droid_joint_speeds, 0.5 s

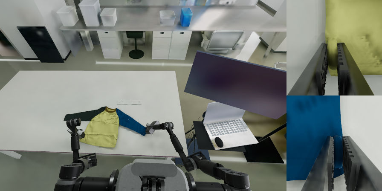R joints -66 99 69 -66 23 61 -38, 590 30 25, 33 50 -80, 82 -57 -2, 9. L joints -109 -78 73 -84 -6 104 33, 468 686 22, 0 1 -100, -25 -97 -1, 10. Camera -71 23 1336, 64 4 -77, 4 -100 -1

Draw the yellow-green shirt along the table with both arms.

[0.01, 0.04, -0.10, 0.04, -0.03, -0.10, 0.14, 1.00, -0.03, 0.09, -0.03, 0.12, -0.06, -0.06, 0.07, 1.00]
